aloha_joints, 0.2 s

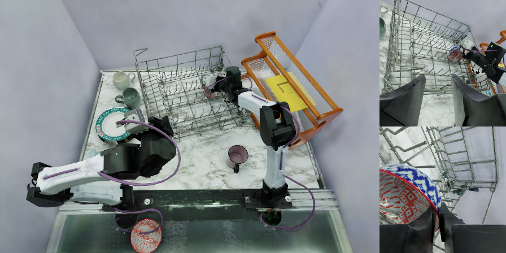R joints 18 121 87 9 -13 -68, 578 -115 135, 76 48 -43, 58 -20 79, 7. L joints -81 56 68 -45 -81 -64, 196 132 366, 100 3 -8, 7 -86 51, 39. Camera -166 43 956, 50 -1 -87, -2 -100 1
[-1.413, 0.980, 1.185, -0.783, -1.414, -1.110, 0.43, 0.306, 2.119, 1.510, 0.156, -0.218, -1.195, 0.08]

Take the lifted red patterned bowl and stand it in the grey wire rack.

[-1.413, 0.980, 1.185, -0.783, -1.414, -1.110, 0.44, 0.306, 2.119, 1.510, 0.155, -0.221, -1.194, 0.24]
